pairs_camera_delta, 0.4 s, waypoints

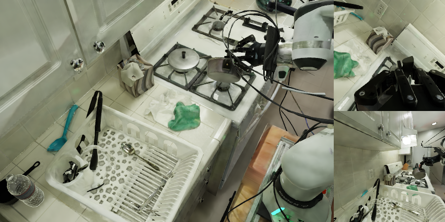R 223 -204 956, -84 -10 53, 13 -99 1, 16. Camera 929, 0 -59 -81

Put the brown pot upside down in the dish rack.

position x=-44 y=-11 z=-50 rotation rx=-30.1 ry=-2.0 rz=+4.9 grip=-16
